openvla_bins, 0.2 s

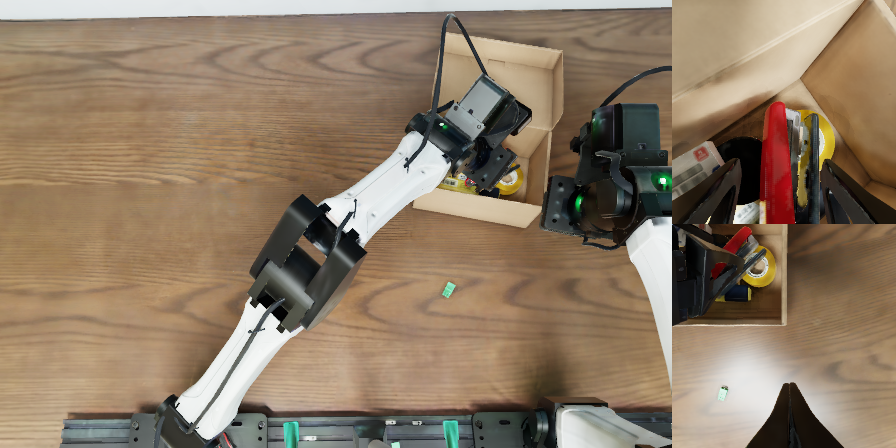R 309 -15 757, 6 4 100, 98 18 -7, 0. L 254 -103 912, 55 3 83, 65 61 -45, 50. Camera 895, -1 -33 -95

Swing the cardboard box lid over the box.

125 126 127 128 128 128 0 130 117 105 133 133 128 137
